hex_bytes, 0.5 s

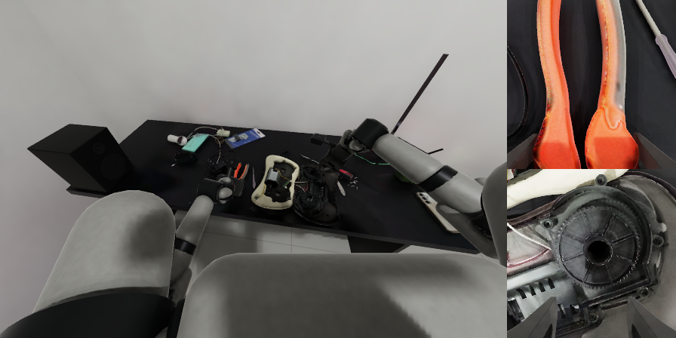R 268 472 467, -28 94 20, 61 1 79, 41. L -80 574 476, 22 69 68, 95 0 -31, 55. Base. Camera 591, 0 71 70, 100 0 0

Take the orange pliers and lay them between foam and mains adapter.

7FC80280280080080087C7EB8157FA7F07EC801C84800800800
